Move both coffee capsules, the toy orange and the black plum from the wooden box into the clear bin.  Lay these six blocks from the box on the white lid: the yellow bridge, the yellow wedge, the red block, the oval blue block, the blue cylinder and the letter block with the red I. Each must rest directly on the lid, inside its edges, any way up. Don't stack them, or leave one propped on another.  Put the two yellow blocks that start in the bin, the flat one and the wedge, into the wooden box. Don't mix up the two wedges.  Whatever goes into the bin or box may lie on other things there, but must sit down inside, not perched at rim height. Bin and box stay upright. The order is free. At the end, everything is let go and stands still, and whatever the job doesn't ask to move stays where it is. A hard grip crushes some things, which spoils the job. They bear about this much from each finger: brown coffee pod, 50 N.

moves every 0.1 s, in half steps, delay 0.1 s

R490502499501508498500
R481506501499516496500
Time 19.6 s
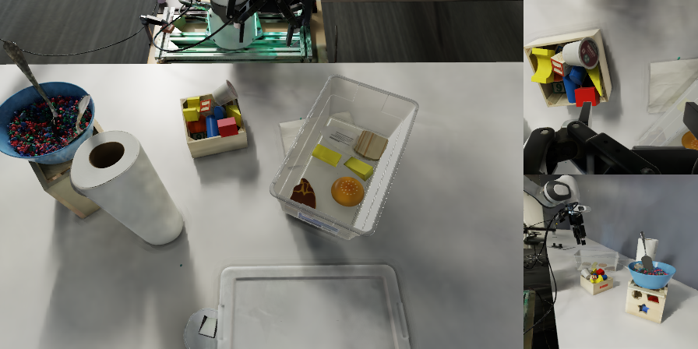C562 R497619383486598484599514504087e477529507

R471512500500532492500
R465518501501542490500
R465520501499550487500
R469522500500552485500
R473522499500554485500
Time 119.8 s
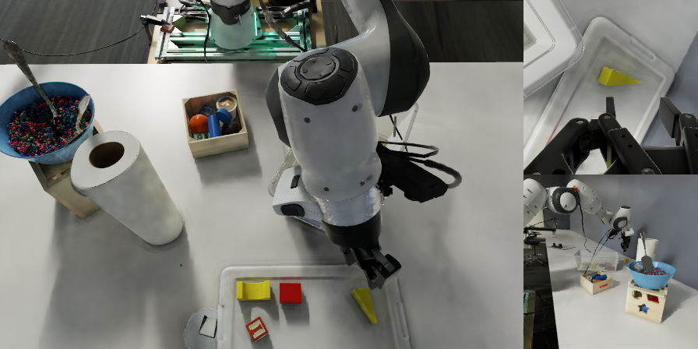C562 R535638279530591470548459423047e485560412

R439486579502476507500
R447488566502480507500
R444486568502478507500
R443488572502476507500
R439490579502472507500
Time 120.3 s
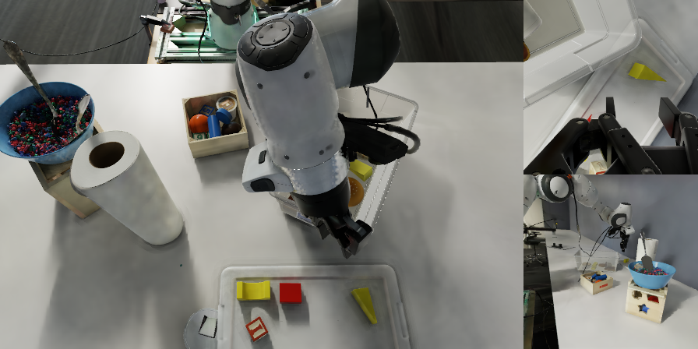C562 R525635291530592476561462431047e479549420

R449492565503478505500
R446492568503476505500
R443492572503472505500
R438492576503466505500
R451492557503476503500
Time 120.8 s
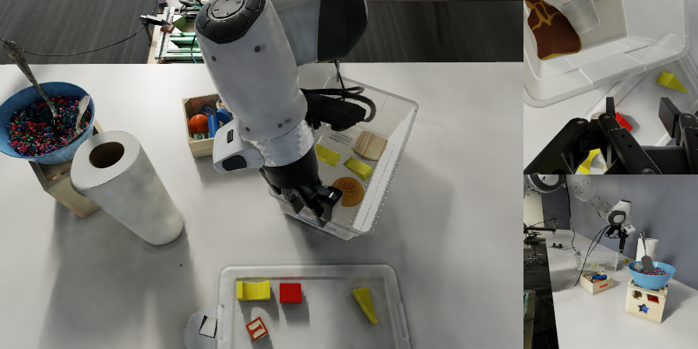C562 R515635302530593481573464441047e475542427

R449492559501476502500
R448494563501472502500
R444496568501468504500
R437496574501466504500
R434494575501464502500
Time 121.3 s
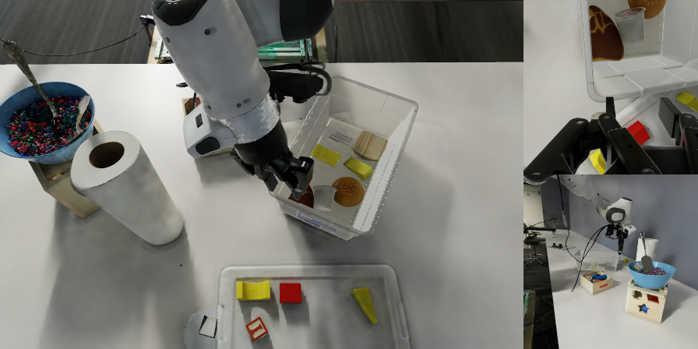C562 R505634313531594488583467456047e472537435

R434494575501464502500
R432496575501464502500
R433496573500466500500
R435498573500466500500
R452496553500476500500
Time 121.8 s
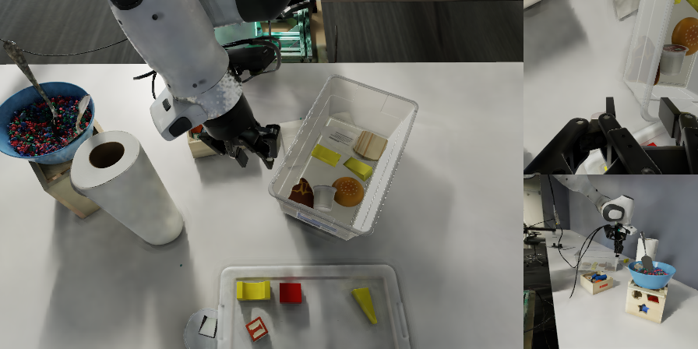C562 R493635327532595496592468476048e469532443

R450498553500476500500
R448500554500474500500
R439502564501470498500
R445500549501478498500
R443502551501480498500
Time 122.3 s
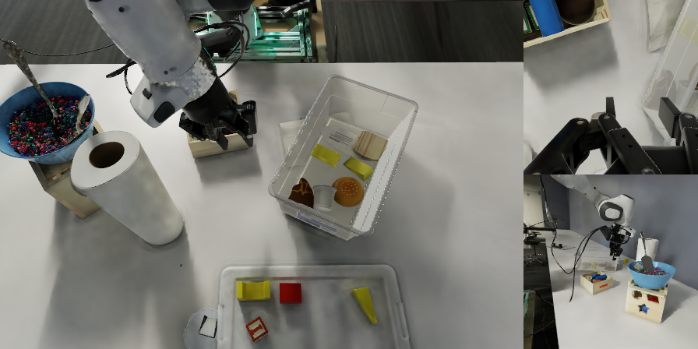C562 R483637340532595503595468495048e469530449

R442504555501478498500
R438508562501476498500
R447504550499482498500
R449506544499484498500
R454506539498486499500
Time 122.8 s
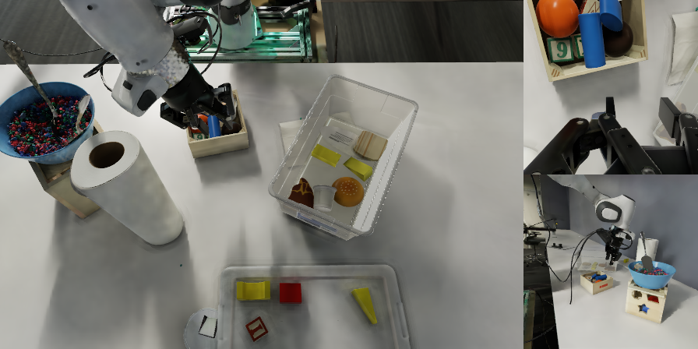C562 R473640350532594507594467508048e468528454

R459506537498488499500
R463506531500490500500
R467502524500494500500
R471502517500494500500
R474502514
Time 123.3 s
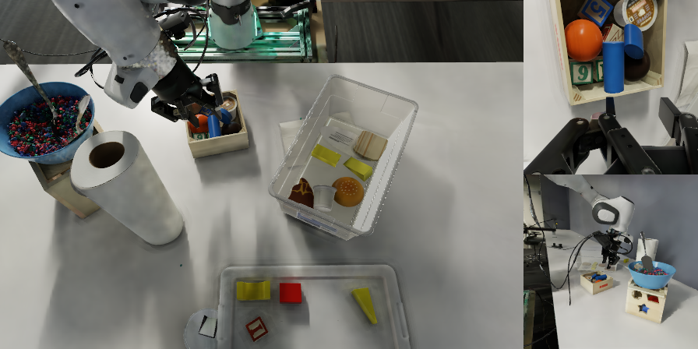C562 R468642357533594509593466514048e468527457

R475500510
R475500508500498500500
R476500506
R476500506500498500500
R479498503
